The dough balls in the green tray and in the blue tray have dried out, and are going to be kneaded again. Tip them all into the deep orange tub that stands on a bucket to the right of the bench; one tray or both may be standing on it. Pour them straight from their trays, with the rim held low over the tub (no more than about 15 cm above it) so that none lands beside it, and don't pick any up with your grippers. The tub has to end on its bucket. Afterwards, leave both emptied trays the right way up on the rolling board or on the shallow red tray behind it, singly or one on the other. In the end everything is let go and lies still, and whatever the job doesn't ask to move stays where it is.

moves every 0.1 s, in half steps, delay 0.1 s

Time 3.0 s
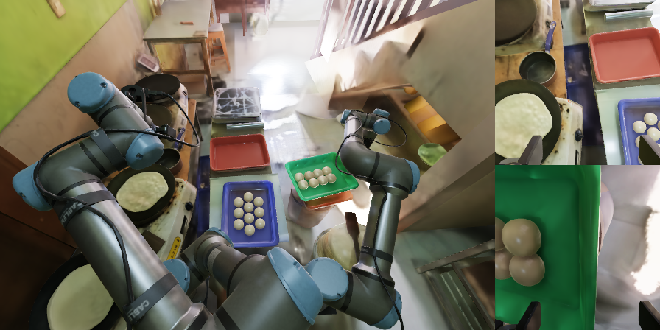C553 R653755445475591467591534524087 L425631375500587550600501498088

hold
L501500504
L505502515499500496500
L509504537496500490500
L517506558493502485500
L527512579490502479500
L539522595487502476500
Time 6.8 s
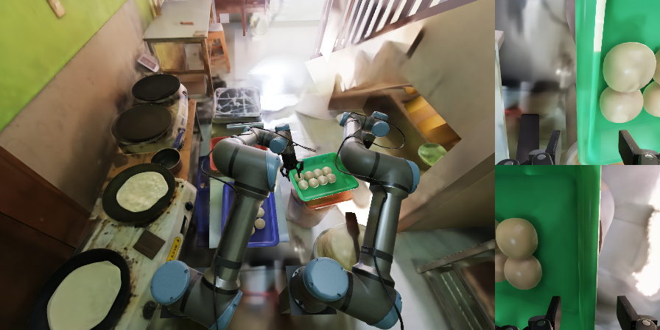C553 R653759444474591467591534524050 L566758420529586459595480525052

R489524500500500500489 L507528501500500500489
R489528497 L507528501
R487528499 L507528501
R489526500 L507528501
R487528499 L507528501
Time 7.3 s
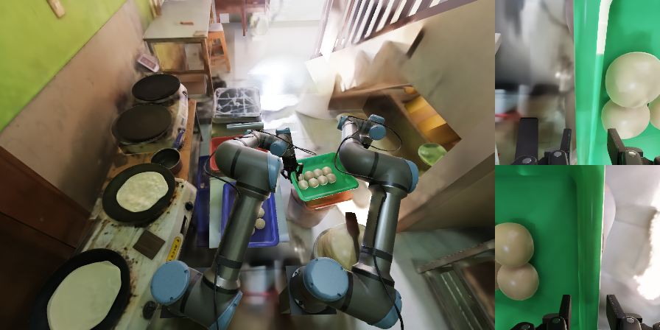C553 R651764444474591467591534524035 L567764420529586459595480525036

R489530497 L507530501
R489528497 L507528501
R490524499500500500492 L506524503501500499492
R490522499500500500492 L504522501500500497492
R492516500500500500464 L504514501499500499464
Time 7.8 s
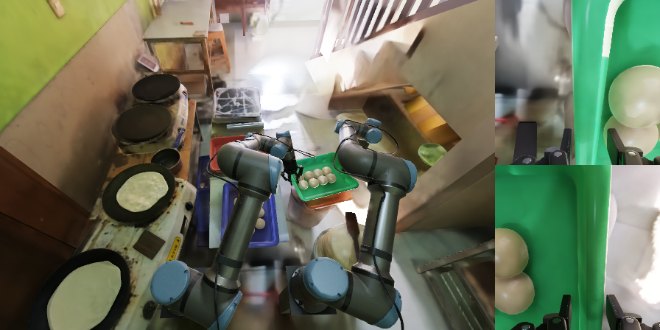C553 R649770443474591467591534524031 L568770421530586459595479525032

R496508501500500500472 L501508499499500501472
R499502501500500500473 L501500501500500500473
R494502500499500501483 L504500501501500499478
R494500500499500501483 L504498501501500499478
R494502500499500501483 L503498500501500499478
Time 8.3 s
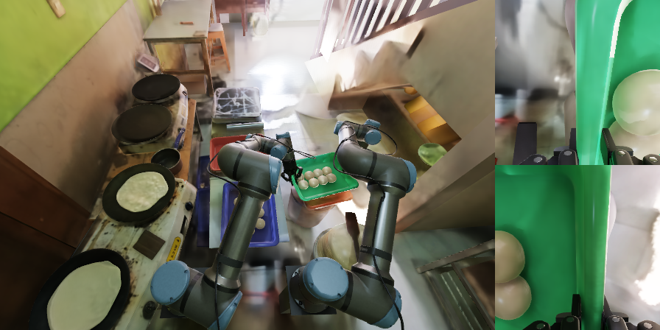C553 R649771443475591467591534524017 L568771421529586459595480525023

R493502499
R493502499
R493502499
R494500500
R494498500 L503494500
R494494500 L503492500
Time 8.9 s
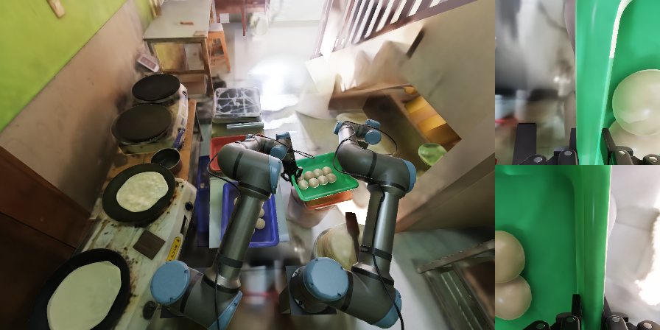C553 R649771443475591467591534524017 L568771421530586459595479525023

R493484502 L503482503
R494474503 L504472504
R496460513507500501490 L506460514506500500490
R498452523513500501490 L508456524514500500490
R498458528516500501490 L506464531517500500490
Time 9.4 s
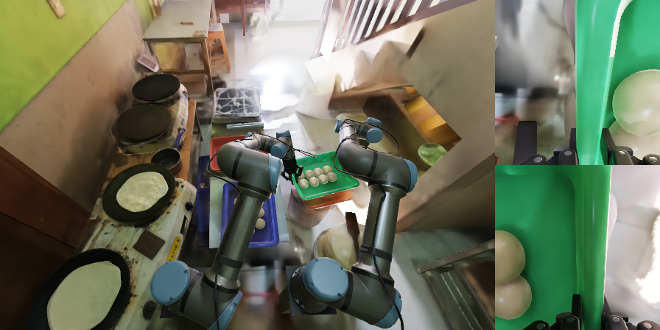C553 R649767444474591469591534524017 L568768422529587460595479524023

R498466528514500500490 L508474530517500500490
R499474527514500500490 L508480530514500500490
R499472527516500501490 L509478528517500500490
R498480520510500501490 L507482518511500500490
R498480520510500501490 L507482521511502500490
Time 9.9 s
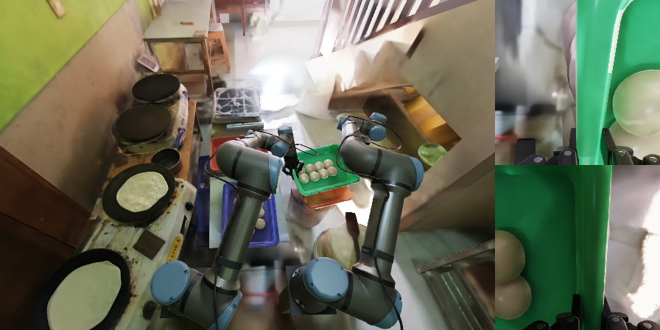C553 R650761450474594479591531528017 L569764428529591470595477522023

R498480523513500501490 L508482524511502500490
R499474530516500501490 L509480531517502500490
R499474530516500501490 L510480530517500500490
R498478523513500501490 L509482522513500498490
R498478523513500501490 L508482524513500498490
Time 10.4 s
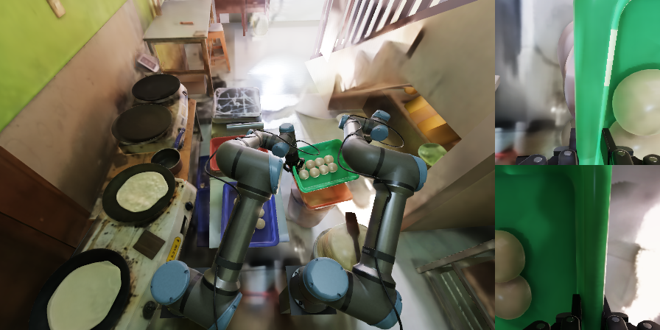C553 R650757455474596488591529530017 L569761433528594479595476519023

R498476523513500501490 L508482524514500500490
R498472531516500501490 L508478532517500500490
R499474527516500501490 L509478531517500500490
R496480521513500501490 L506482523513500498490
R498480520514500503490 L506482523514500500490
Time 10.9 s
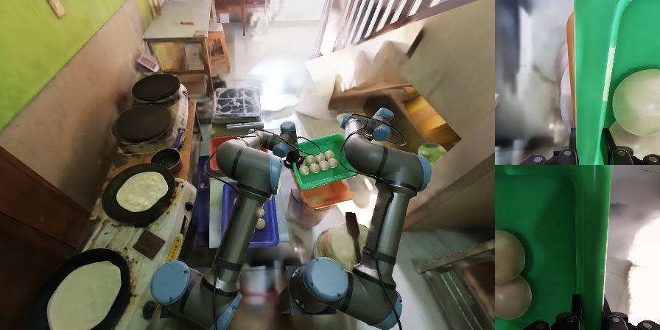C553 R651752460473596499591526533017 L570759439528595489595474517023

R496478521517498503490 L505480524517500500490
R496474527518498504490 L506476528520500502490
R496478521514500503490 L505480521516502501490
R495478523518500504490 L503478523520500502490
R491474524526498505490 L502476524526500502490
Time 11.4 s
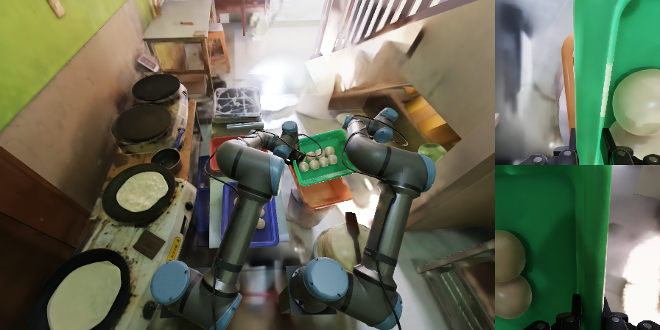C553 R651749464472595510590523536017 L570757444526596500596474513023

R489472526530496507490 L499472524531498505490
R488472524530498507490 L499470524531498505490
R488474524530498507490 L499470521531498505490
R489474523531498508490 L499470521531498505490
R489476520528496508490 L499472518528498505490
